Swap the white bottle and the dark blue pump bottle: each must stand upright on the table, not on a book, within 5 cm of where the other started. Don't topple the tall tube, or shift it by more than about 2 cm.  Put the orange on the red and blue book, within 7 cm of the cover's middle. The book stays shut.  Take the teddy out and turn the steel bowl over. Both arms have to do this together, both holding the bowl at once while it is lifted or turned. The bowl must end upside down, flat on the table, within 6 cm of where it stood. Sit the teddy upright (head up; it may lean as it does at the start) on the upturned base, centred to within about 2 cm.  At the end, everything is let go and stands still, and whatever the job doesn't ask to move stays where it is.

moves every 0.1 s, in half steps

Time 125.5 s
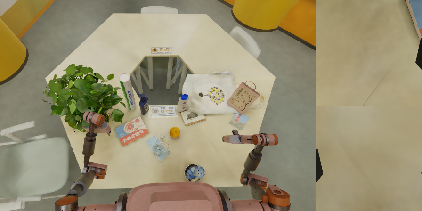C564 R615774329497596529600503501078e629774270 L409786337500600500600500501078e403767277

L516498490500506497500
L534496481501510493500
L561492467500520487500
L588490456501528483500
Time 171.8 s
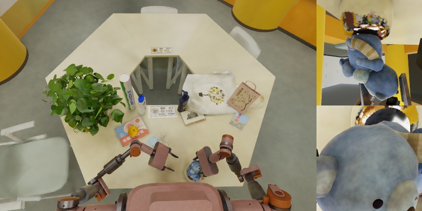C564 R561780287476597494525500403079e623774275 L529788291580553472533499594078e411777260

R512454504
R515438504
R515432507
R515432507
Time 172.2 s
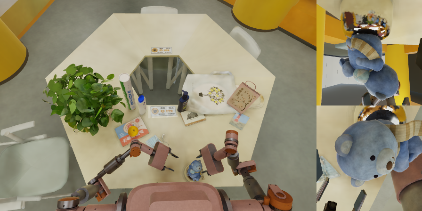C564 R564768288476597493525499403079e616770284 L529788291580553472533499594078e411777260

R511446506
R506462505
R502480504
R499494502e506494508
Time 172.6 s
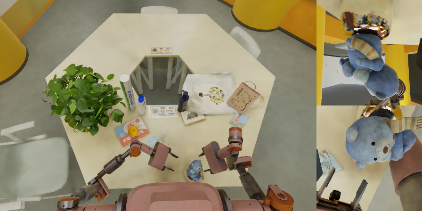C564 R565761289475597494525500403079e609766289 L529788291580553472533499594078e411777260

Re510498503
hold
hold
hold
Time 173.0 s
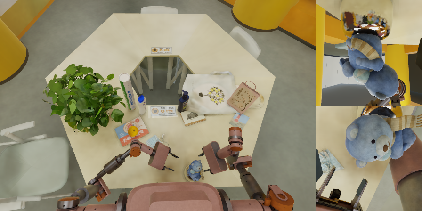C564 R565761289475597494525500403079e610766290 L529788291580553472533499594078e411777260

hold
hold
hold
hold
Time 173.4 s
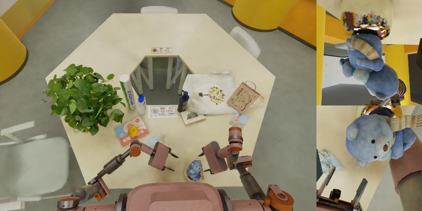C564 R565761289475597494525500403079e610766290 L529788291580553472533499594078e411777260

hold
hold
hold
hold
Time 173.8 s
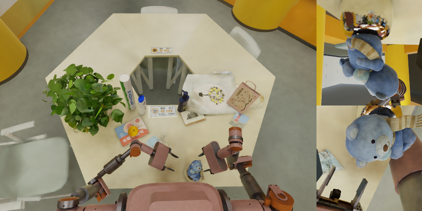C564 R565761289475597494525500403079e610766290 L529788291580553472533499594078e411777260

hold
hold
hold
hold
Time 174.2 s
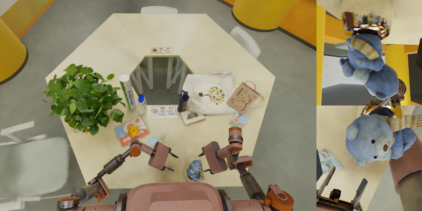C564 R565761289475597494525500403079e610766290 L529788291580553472533499594078e411777260

done
